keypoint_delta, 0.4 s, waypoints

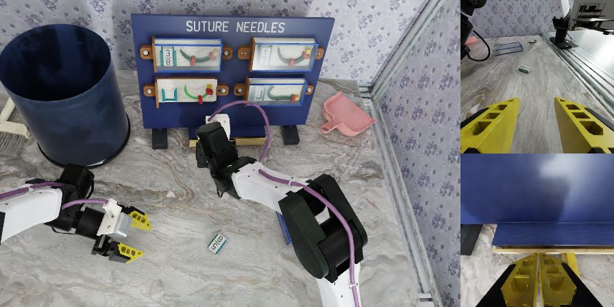R 42 812 510, -10 66 75, 99 1 12, 0. L -104 770 236, 92 35 -17, -18 -1 -98, 48. Camera 841, 9 85 51, 99 -11 0

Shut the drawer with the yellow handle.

R499499506502503498502502498 L500500500501500503499500495
